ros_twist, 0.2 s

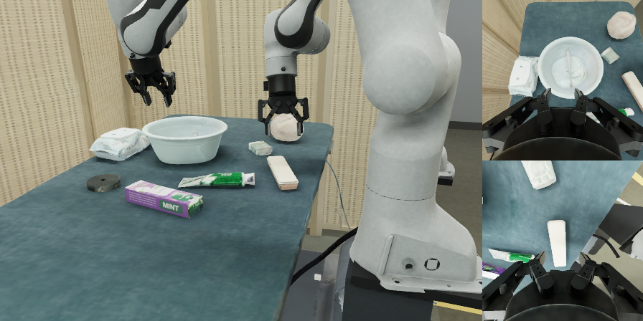R 298 -137 108, -15 30 -94, -93 -38 2, 75. L 634 -46 198, 4 -43 -90, -100 -7 -1, 51. Camera 31 943 433, 32 -88 -34, -94 -34 -1

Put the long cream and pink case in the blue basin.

right_twist: {linear: {x: -0.003, y: 0.020, z: -0.032}, angular: {x: 0.08, y: 0.02, z: 0.05}}
right_gripper: {position: 0.075}
left_twist: {linear: {x: -0.001, y: 0.037, z: 0.013}, angular: {x: 0.00, y: 0.00, z: 0.00}}
left_gripper: {position: 0.051}
